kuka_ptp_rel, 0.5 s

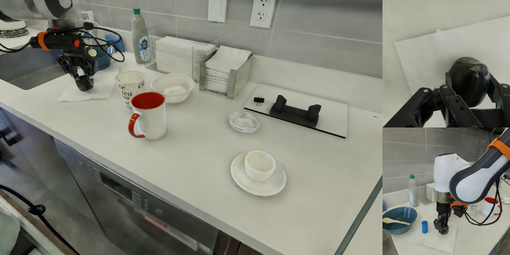R joints 13 17 16 -128 -9 143 13, 466 264 40, -2 -2 -100, -41 91 -1, 46. Camera 66 -431 398, 66 40 -63, 51 -86 0

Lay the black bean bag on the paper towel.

PTP_REL {A1 0.48, A2 -0.20, A3 -0.38, A4 -0.06, A5 -0.23, A6 -0.07, A7 0.42}
GRIP(14.5)
